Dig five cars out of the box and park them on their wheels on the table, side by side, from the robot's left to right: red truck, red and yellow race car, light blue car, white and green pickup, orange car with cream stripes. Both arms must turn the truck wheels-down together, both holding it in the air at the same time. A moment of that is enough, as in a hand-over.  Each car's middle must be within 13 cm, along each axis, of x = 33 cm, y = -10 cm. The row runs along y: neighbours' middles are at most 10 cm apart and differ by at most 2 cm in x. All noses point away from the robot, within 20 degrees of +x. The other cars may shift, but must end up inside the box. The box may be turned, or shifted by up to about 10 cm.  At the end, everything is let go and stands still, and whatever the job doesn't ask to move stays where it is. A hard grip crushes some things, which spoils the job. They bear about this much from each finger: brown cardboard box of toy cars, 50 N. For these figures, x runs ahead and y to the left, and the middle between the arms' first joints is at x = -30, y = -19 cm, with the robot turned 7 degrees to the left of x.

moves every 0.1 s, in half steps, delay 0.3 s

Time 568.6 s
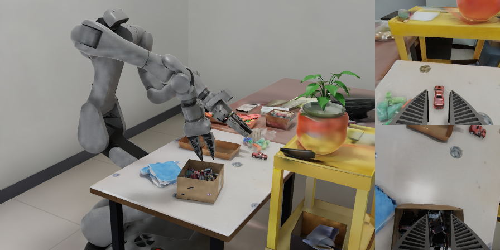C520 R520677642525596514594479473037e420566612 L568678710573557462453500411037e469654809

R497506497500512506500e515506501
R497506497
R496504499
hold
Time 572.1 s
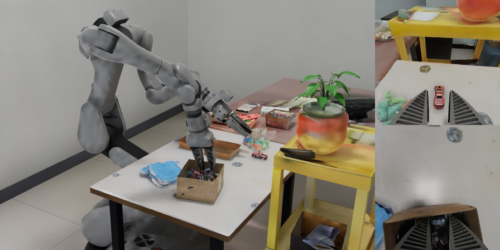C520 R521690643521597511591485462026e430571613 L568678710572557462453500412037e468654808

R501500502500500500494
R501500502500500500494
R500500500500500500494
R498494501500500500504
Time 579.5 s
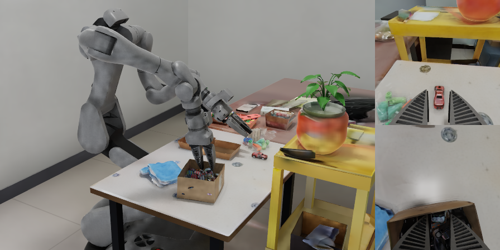C520 R521689642521597510589485456036e429572612 L568678710572557462453500412037e468654808

R505506507
R502502506500502500494
R502500506500502500494
R501498504500500500488
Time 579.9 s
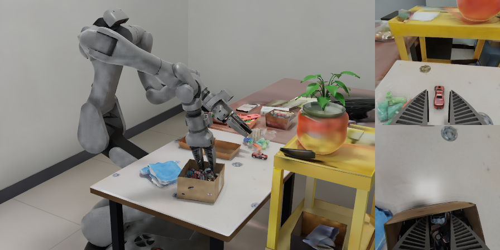C520 R521691642521597510589485456036e429573613 L568678710572557462453500412037e468654808

R499498504500500500488
R501498504500500500488
R501496502502500499488
R501498502502500499494e496508499
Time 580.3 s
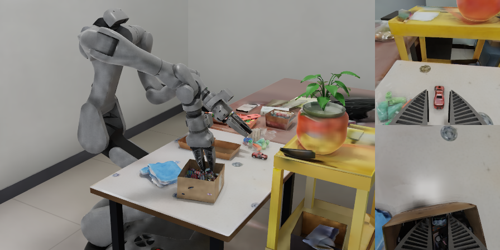C520 R522691642522597510588485456026e430573613 L568678710572557462453500412037e468654808

R501498502500500500494
R498500501500500500494
R500500500500500500504
hold
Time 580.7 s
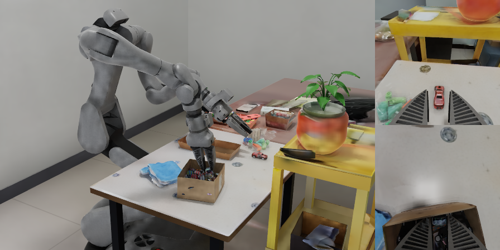C520 R522690643522597510588485456026e429573612 L568678710572557462453500412037e468654808

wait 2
R499494498
R497490499
R496476495
R494464494
R493448492
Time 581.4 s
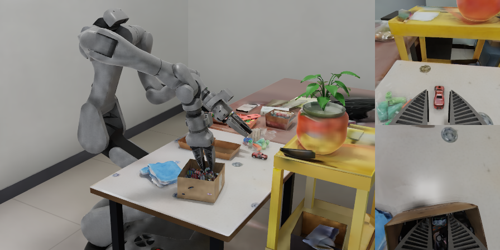C520 R521690643522597511588485456026e429573612 L568678710572557462453500412037e468654808

R492434490
R497426491
R502424493500502500500
R502432495e487490498
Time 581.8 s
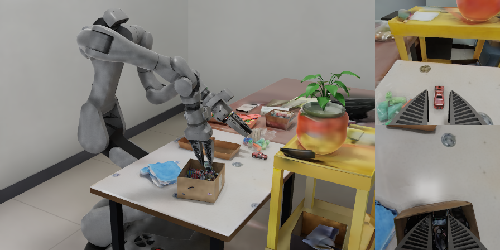C520 R520680642521597511589486456026e426570612 L568678710572557462453500412037e468654808

R513452512515510499500e488512496
R517478528530516500500
R522488543537518502500
R530488553537518502500
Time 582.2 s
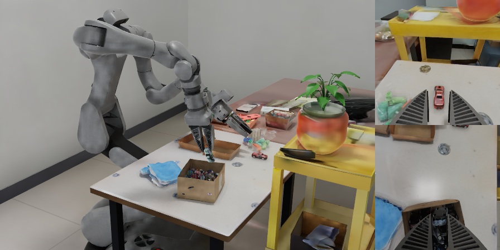C520 R521667643522597514587487453026e424568612 L568678710572557462453500412037e468654808

R534490558535516502500
R537490561532516501500
R526494542522510501500
R524496542520508501500
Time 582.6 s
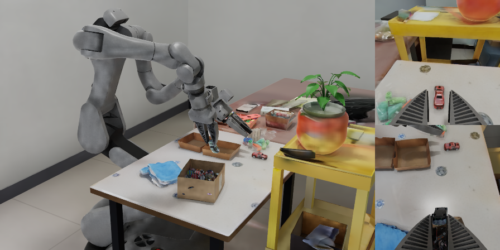C520 R526664653524590535581502441026e425572612 L568678710572557462453500412037e468654808

R534488558525512499500
R530492553523510500500e513528502
R529492551522510501500e516532503
R528498558525512504500
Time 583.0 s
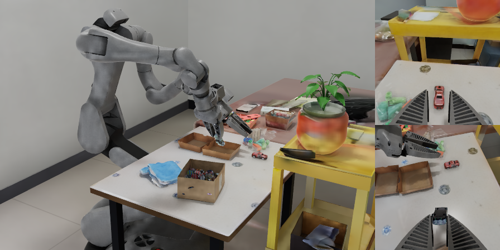C520 R533661664528583548575512436026e428575612 L568678710572557462453500412037e468654808

R524500553522512503500
R529494557523512500500 L496498506492500501500
R533488562528514500500 L494496513486498503500
R527492550523510500500 L492498514488498502500
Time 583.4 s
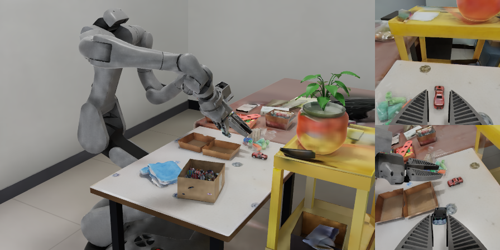C520 R539659675532575559570523433026e431580613 L568678710572557462453500412037e467654809

R529492549525512499500 L485496518478498504500
R535488560532516499500 L482492528468498505500
R521496539522510501500e503536503 L484502521478498504500
R517498534522510501500e499540504 L480504520478500504500
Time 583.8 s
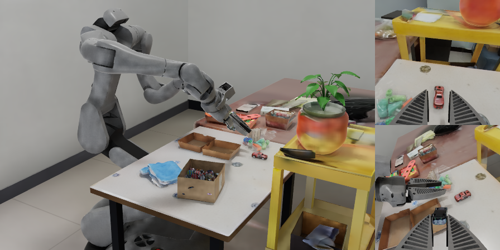C520 R545656686537563568564535432026e433584613 L567676712572553456454488412037e462654814

R519500540531514504500 L481492528468498505500
R520498544535516502500 L479494535463496505500
R523494540534518500500 L476496532462498506500
R519494536537518502500 L476494532462498506500
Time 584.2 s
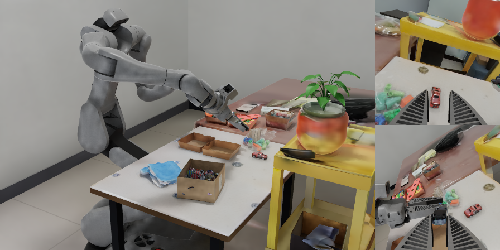C520 R550653695544549576558549435026e432591614 L565674718572545447456470416037e450653824

R515496531537518502500 L477494532462496506500
R514496527537518502500 L482488528462496506509
R511496526536516500500 L485486524462496506509
R510498522536516500500 L492480518462496506505
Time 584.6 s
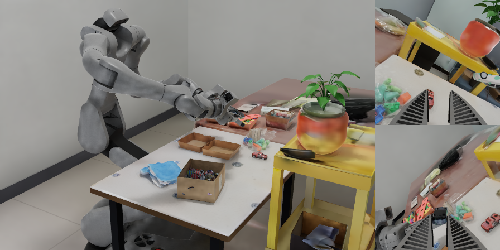C520 R555651702553529579550564442026e430600615 L560670723571530437458446427037e435650830

R508498523537516502500 L494476513462496506500
R508498521537516502500e483560519 L498472507462494506500
R508498521537516502500e484562521 L499470504462494506500
R501512521538518505500 L503470501462494507500
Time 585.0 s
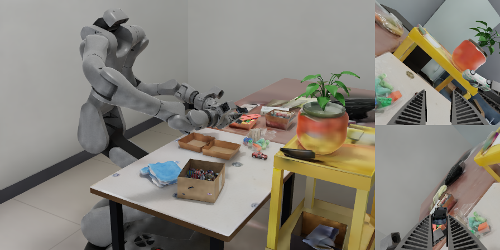C520 R557650706563509577544578455026e427609617 L558665726572514432461427444045e425650829

R503506520537516503500 L503470497463494509500
R504500518537516502500 L502470495461496510500
R505502513537518502500 L504470494461496510500
R503502514535516502500 L506472494463496509500e485514454
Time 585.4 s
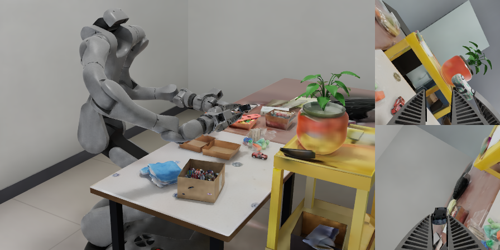C520 R559648709571490569539588472026e425620621 L558659726574499433466413464045e420651824

R501502515530514502500 L506474494467496510500e486512456
R502502510523510500500 L504484494477498508500
R503502508520508501500 L502488495481498505500
R506502504518508502500 L502488493481498505500
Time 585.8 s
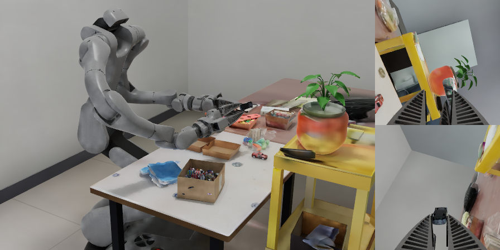C520 R560647711579476557537592489026e425629627 L559653725576487436473405487045e417654817

R504502505517508500500e494536530 L505488496481498507500
R504502505517510500500e492536531 L506488498483498506500
R498510505511506502500 L503494497489498504500
R501504504513506502500 L502494495486498503500
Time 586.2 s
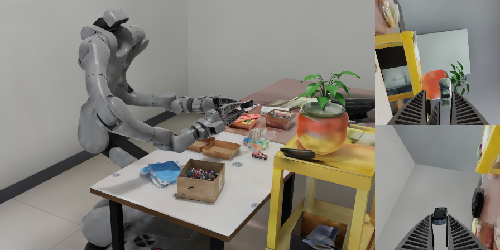C520 R561646712581468549537593499026e424635631 L559650724577482439477403500045e416655812

R505498502520510501500 L505492496481498505500
R502502506513506502500 L506496498487498505500
R499504504 L504498499
R503502497 Le505500507
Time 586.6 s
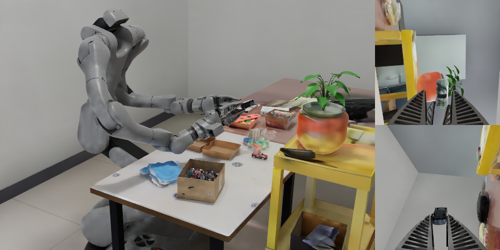C520 R562646713584464541536593507026e424639636 L560649723578478442480402509045e416655809

Le505500509
hold
hold
hold
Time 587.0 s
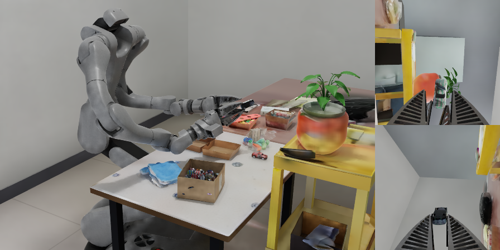C520 R561647714584464540536593508026e424641638 L560648723579478443481403511045e416656808

hold
L511496494500500500495
L520492486500500500495
L524488483
L522490485
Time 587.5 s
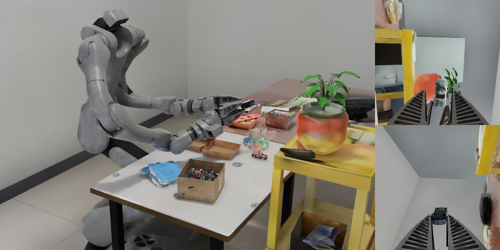C520 R562647713584464539536593508026e424641638 L561649723579478443481402511043e417656808

L519492489
L512496491
L508496493
L509498495e515502505
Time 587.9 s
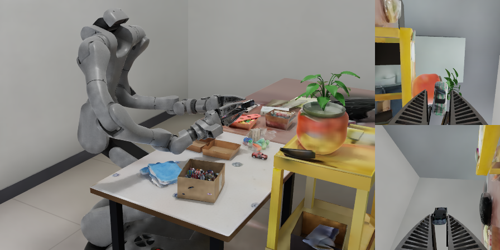C520 R562647713584464539536593508026e424641638 L565647720579478443481402511040e421657807

L511498494e515502505
L509498495
L508496493
L507498495
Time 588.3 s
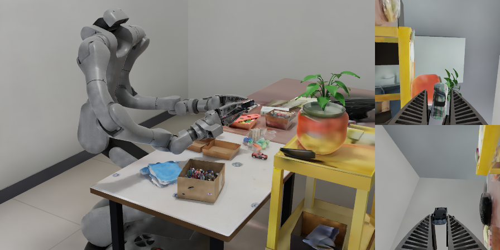C520 R562647713584464539536593508026e424641638 L567647718579478443481403511040e423658806

L506498498499500498495
L502500499500500500495
L500500500500500500492
L500498500500500500492
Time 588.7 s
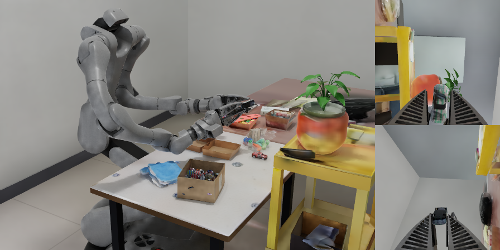C520 R562647713584464539536593508026e424641638 L568646717579477443481403512037e425658806

L500498500500500500492
L500500500500500500492
L500502500500500500492
L500502500500500500492
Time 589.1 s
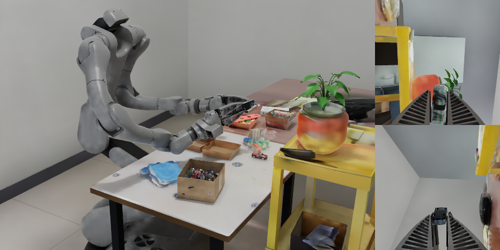C520 R562647713585464539536593508026e424641638 L568646717579477443481403512026e425659806

L500502500500500500495
R500498500500500500514 L500502500500500500495
R500500500500500500513 L500502500500500500506
R497500499500500500509
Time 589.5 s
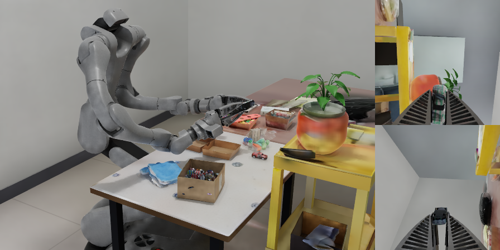C520 R562647713585464539536593508026e424641638 L568646717579477443480403512024e425659806

hold
R482508492
R464516483
R454526479492494501500 L500506494509500497500
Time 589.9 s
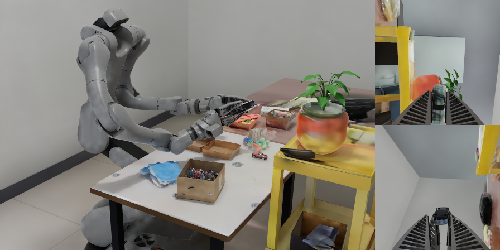C520 R562647713585464539536593509036e423641637 L568646717579477443481403512024e425659806

R453530477484488502500 L500512487519500493500
R459526468475484503500 L499520479527498492500
R464522464469480503500 L499524475533498490500
R470520460467478503500 L499524473536498489500
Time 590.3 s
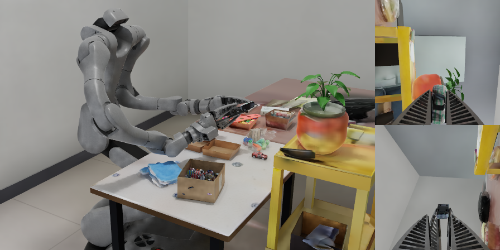C520 R554651710583466544536593506036e419637632 L568648716578480441479402506024e426659806

R474518458467478503500e479448461 L499524473536496489500
R477520455467478503500e484454468 L499526473536496487500
R476524451467480503500 L499528473536498487500
R479522448467480503500 L500530470536498489500
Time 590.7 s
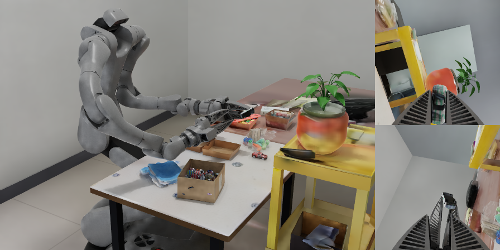C520 R547654704575478562535593491036e415627623 L567654710578490439472406480024e428659808

R479520448467480503500 L499532468537496491500
R476520447467478503500 L499532468537496491500
R476520445467478502500 L500532466535498491500
R477520442468480501500 L501534461536498493500
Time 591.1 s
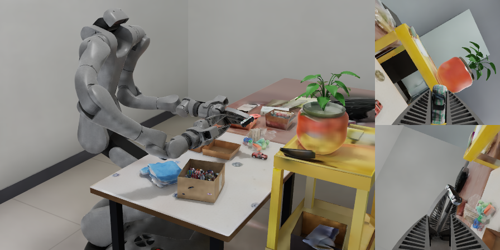C520 R542659695565496576535590475036e414619618 L566662704579500439466417455024e431659807

R475520443469480503500 L500540460538498494500
R474520441467480503500 L497542456538502499500
R474518439467480503500 L498544454539504501500
R474518441468480501500 L500540453537504503500
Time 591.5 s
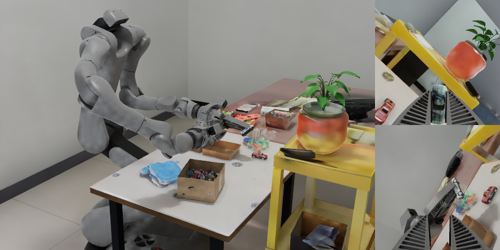C520 R536663685552515584540583461036e417612616 L566669696580512442463434435024e436660805

R474518441468480501500e518484498 L502538452538504505500e547504455
R476518445467482502500e516484498 L503534454537506508500
R473520448467482502500 L500530453534508511500
R473516450468482501500 L501526457535508513500
